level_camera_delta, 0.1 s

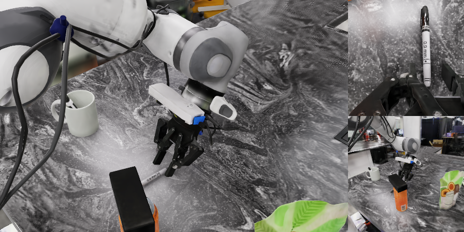R -24 627 562, -45 81 -37, -63 1 78, 42. Camera 650, 0 65 76, 100 0 0

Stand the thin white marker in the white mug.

R491507493503501498499
